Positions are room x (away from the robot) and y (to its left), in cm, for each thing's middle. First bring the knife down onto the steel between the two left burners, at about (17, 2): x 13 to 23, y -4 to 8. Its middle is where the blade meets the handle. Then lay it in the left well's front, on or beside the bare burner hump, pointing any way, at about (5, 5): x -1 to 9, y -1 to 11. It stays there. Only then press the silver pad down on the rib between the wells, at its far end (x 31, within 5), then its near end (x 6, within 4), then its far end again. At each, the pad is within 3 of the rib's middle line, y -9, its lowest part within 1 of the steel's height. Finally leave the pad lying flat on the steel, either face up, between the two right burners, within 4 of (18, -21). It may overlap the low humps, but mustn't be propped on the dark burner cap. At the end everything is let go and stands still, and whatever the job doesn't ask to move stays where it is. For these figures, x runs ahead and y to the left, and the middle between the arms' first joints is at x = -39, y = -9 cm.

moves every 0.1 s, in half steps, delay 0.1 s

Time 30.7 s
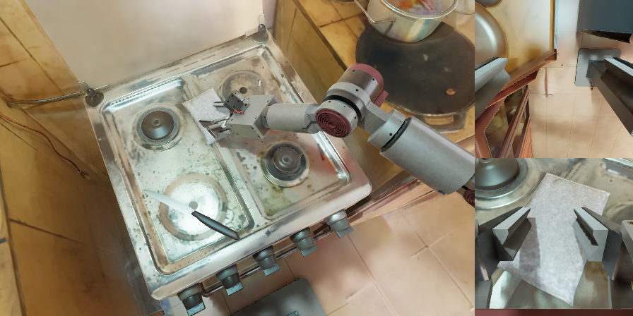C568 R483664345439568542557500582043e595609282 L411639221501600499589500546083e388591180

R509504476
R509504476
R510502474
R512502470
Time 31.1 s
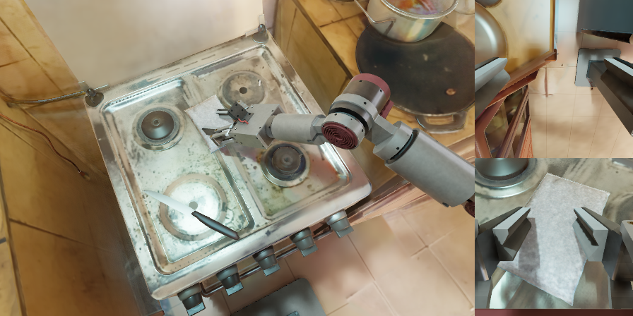C568 R485665340439568542556500583043e598613278 L411639221501600499589500546083e388591180

R514504471
R511504472
R511504472
R510502474499500497500
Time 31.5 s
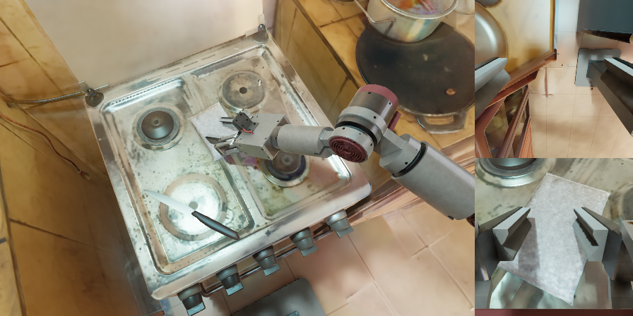C568 R487665335439568542556500583043e600616275 L411639221501600499589500546083e388591180

R512502475e511510501
R510502474e514512502
R511502472
R512502475
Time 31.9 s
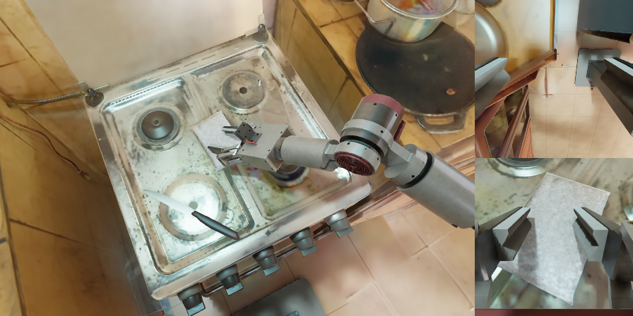C568 R489665329440568541556500583043e602618273 L411639221501600499589500546083e388591180

R511502472
R511502472
R510504474e512508503
R510504474e513506506
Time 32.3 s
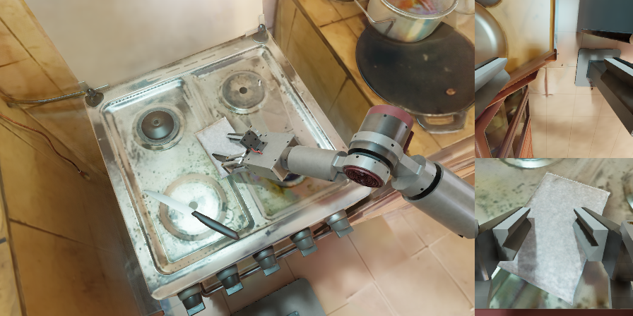C568 R490665323440568541556500583043e604621271 L411639221501600499589500546083e388591180

R513500477
R512500475
R513502473499500497500
R511502472
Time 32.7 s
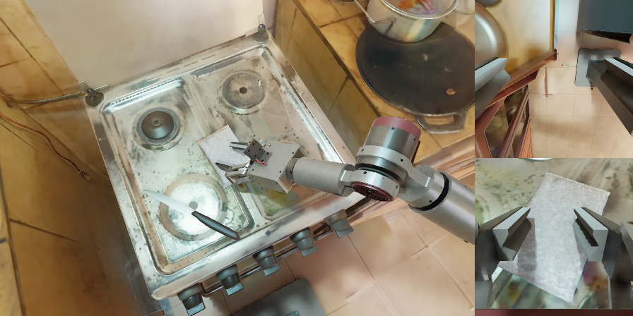C568 R493665319440569541556499583043e607623270 L411639221501600499589500546083e388591180

R511502472
R509502476e511506505
R510502474e511504510
R511500477
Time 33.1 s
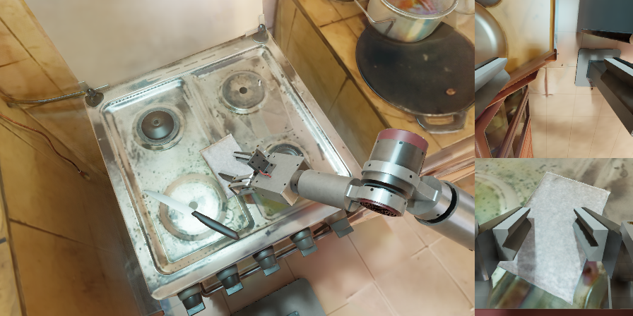C568 R495665313440569541556500583043e608624268 L411639221501600499589500546083e388591180

R512502475
R511502472
R511502472
R511502472e505504503
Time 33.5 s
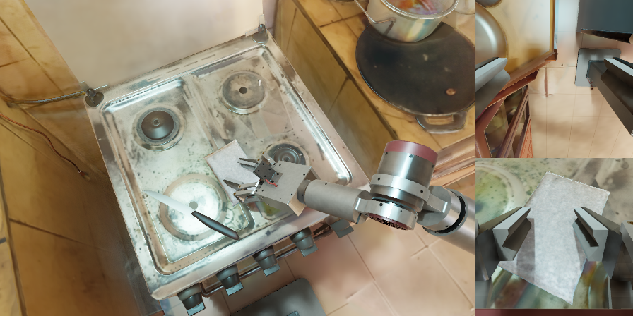C568 R498665308441569541556499583043e610626268 L411639221501600499589500546083e388591180

R509502476498500499500e505502509
R508500484
R509500486
R499502502
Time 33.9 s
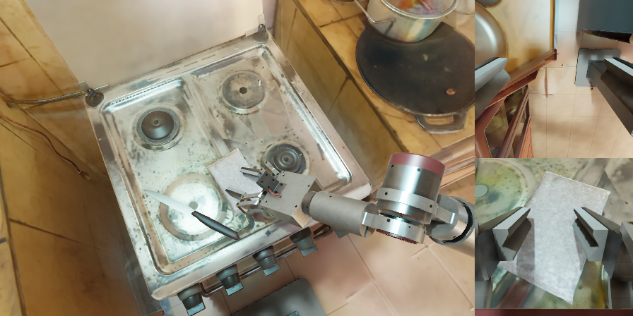C568 R499665303441569541556500583043e611626268 L411639221501600499589500546083e388591180

R491502518
R487500527e491488529
R488500530e492488531
R489498532
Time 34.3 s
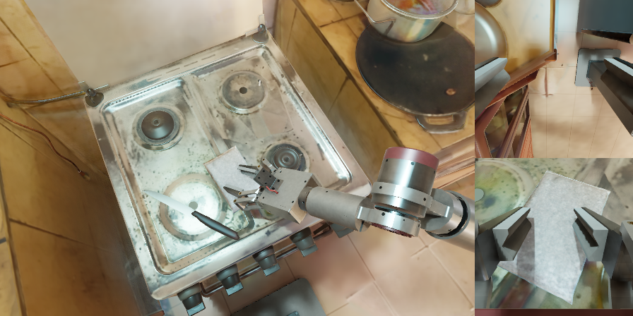C568 R497665307440570540556500583043e610625270 L411639221501600499589500546083e388591180

R489498528
R491500524
R491500524
R489500528
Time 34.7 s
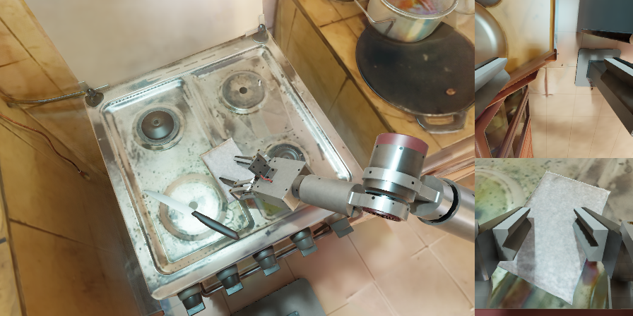C568 R494665312440569540556500583043e608623274 L411639221501600499589500546083e388591180

R488500530
R489500528
R489500528502502501500
R489500528e495488524
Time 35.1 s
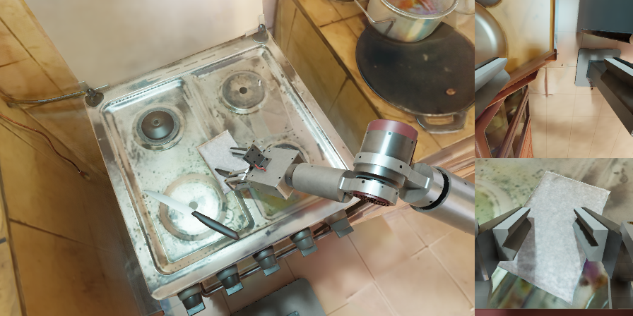C568 R492665318440569541556500583043e607621277 L411639221501600499589500546083e388591180

R491500524e497488525
R491498529
R489500528
R489500528
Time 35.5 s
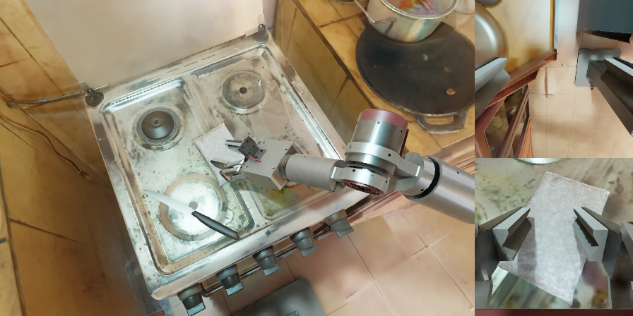C568 R489665323440569541556500583043e605618280 L411639221501600499589500546083e388591180

R489498528
R489498528501500503500
R489500528
R491502524
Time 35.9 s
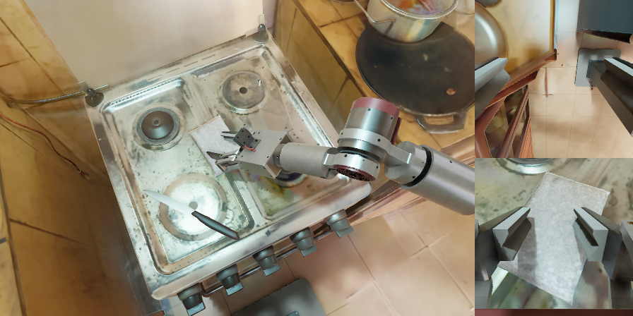C568 R487665328439568541556500583043e603616283 L411639221501600499589500546083e388591180

R490500526
R489500528
R489498528
R489498528
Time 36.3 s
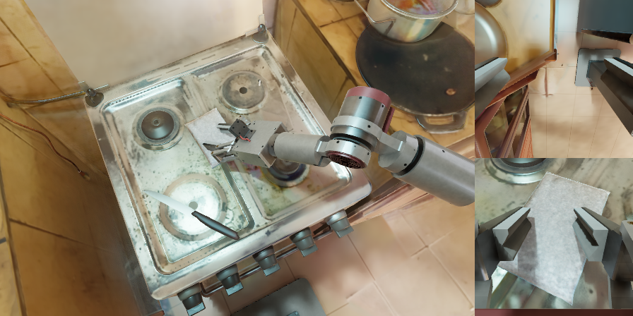C568 R484665333439568541556500583043e601613284 L411639221501600499589500546083e388591180

R487500527e484488497
R487500527e484488497
R490500520
R490500522
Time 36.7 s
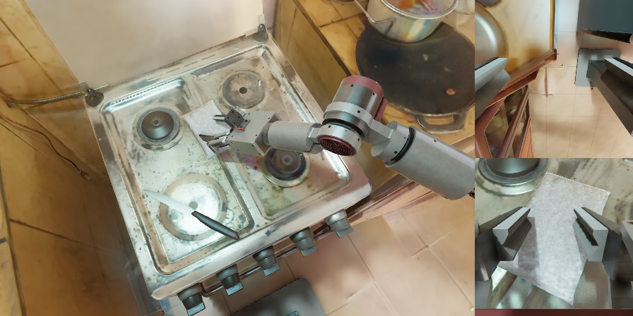C568 R482665339439568541556500583043e598610285 L411639221501600499589500546083e388591180

R488500525
R487498527
R489498528
R489498528501500503500
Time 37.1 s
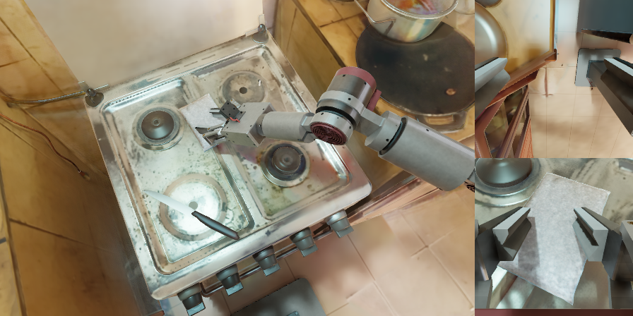C568 R479665344439568541556500583043e595606286 L411639221501600499589500546083e388591180

R487500527e483480498
R490500522
R493500514
R493500514
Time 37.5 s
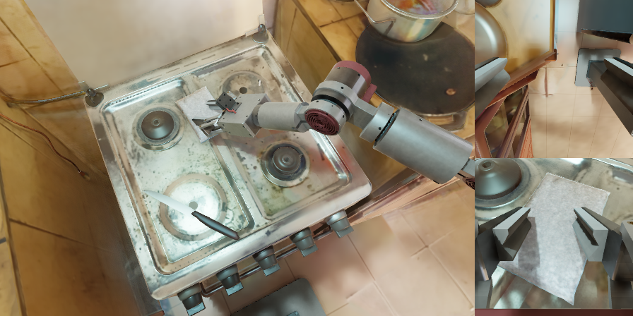C568 R477665349439567542556500583043e592603287 L411639221501600499589500546083e388591180

R501500498
R511498481
R517504475
R518508476499500497500
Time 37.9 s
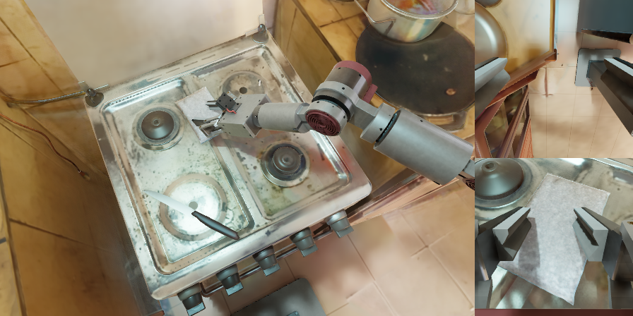C568 R478664347439567542556500583043e593604286 L411639221501600499589500546083e388591180

R517504475
R517504475
R517506475499500497500e510522478
R515506478e506516478
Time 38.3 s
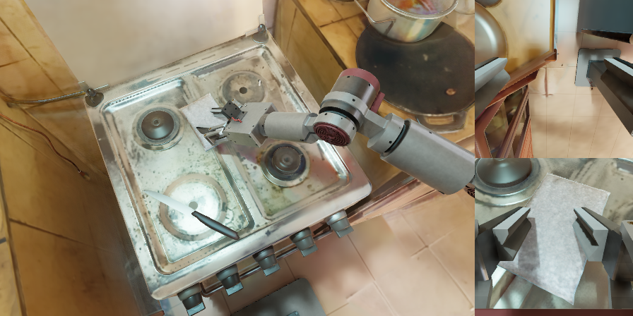C568 R482665342440568542556499583043e597609284 L411639221501600499589500546083e388591180

R518506477
R520504476498500499500
R523504480
R523506480497500496500
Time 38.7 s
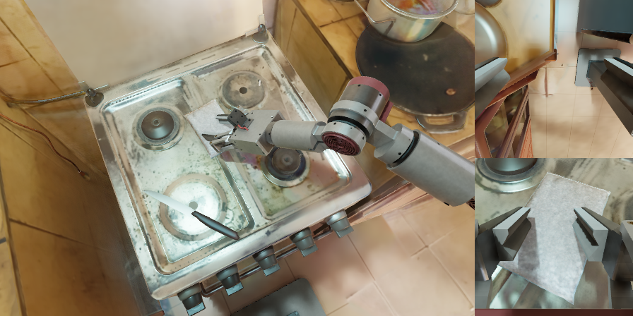C568 R485665337440568541556500583043e599613281 L411639221501600499589500546083e388591180

R525506481
R523504480
R517506488
R520506496499504497500
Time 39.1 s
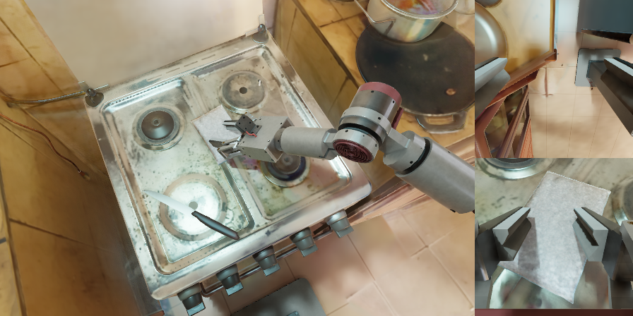C568 R489665333440569540556500583043e602616279 L411639221501600499589500546083e388591180

R527504500500506496500
R530504501502506496500
R530504501502506496500
R532506502502506496500
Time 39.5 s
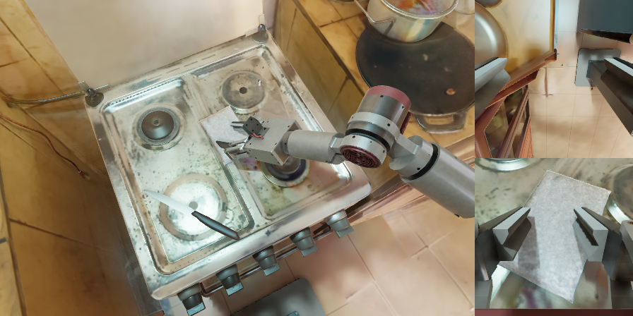C568 R494665333444570543560499580043e604618278 L411639221501600499589500546083e388591180

R530506501502506496500
R529506505500506496500
R529506509500506496500
R530504512502506496500
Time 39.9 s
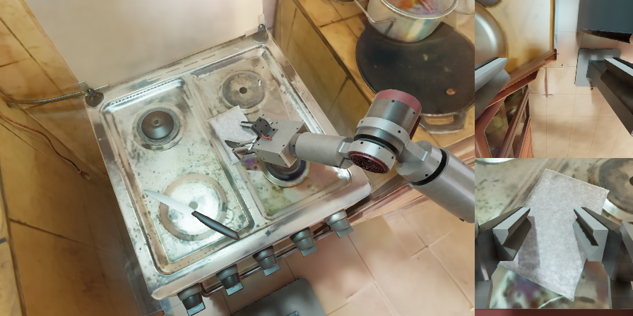C568 R499665334447571546563498577043e607620277 L411639221501600499589500546083e388591180

R532504513502506496500e514504511
R531504515500508496500e512502512
R526502515502506496500
R525502512501504498500
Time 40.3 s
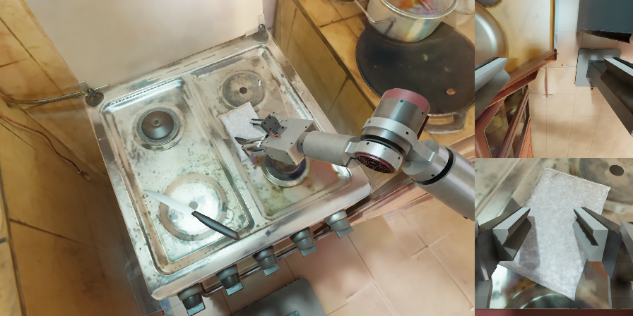C568 R505666336450572549566495575043e609621278 L411639221501600499589500546083e388591180

R529502514
R531502515500504500500
R532504513
R530504512498504499500
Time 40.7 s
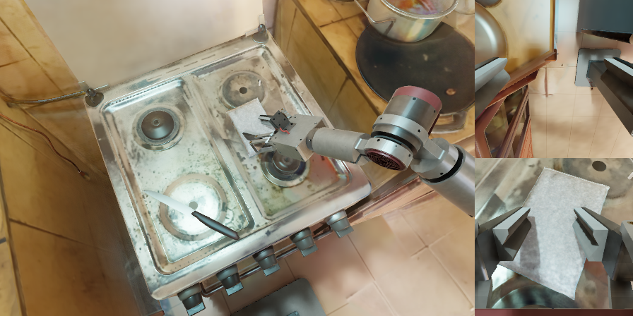C568 R510666339451572550568495573043e612622279 L411639221501600499589500546083e388591180

R529504514
R529502514500504500500
R524504509
R513492504
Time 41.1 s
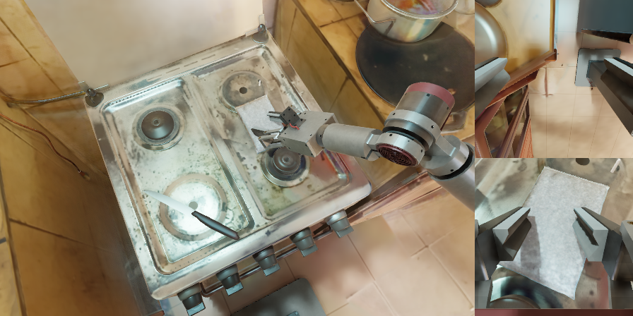C568 R515666342452572551570495572043e615623280 L411639221501600499589500546083e388591180

R504478502497500501500
R502478501
R504476497499500502540
R507474495500500500540
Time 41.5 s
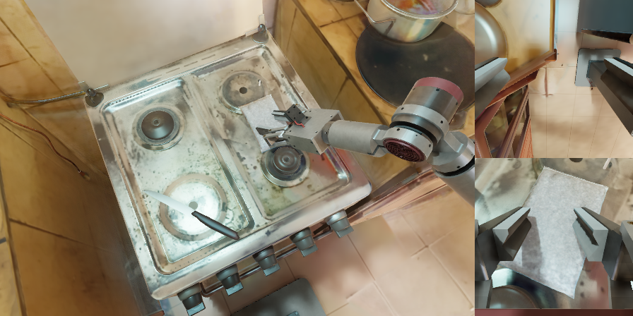C568 R517663341453573550570496572054e616623280 L411639221501600499589500546083e388591180

R508472493500500500529
R509472491500500500511
R504482495
R504482495
